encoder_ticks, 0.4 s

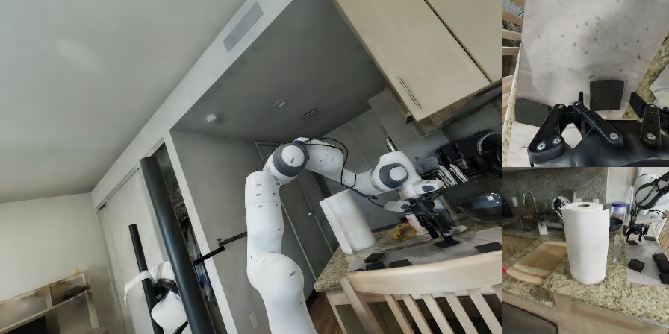R joints -5 17 -2 -111 0 128 27, 611 -78 20, 0 -1 -100, 58 81 -1, 75. Camera -203 -599 346, 41 89 22, 87 -31 -38
1994,2241,2020,789,2048,3504,2356,75

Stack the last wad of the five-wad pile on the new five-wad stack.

1978,2262,2032,805,2060,3506,2337,74
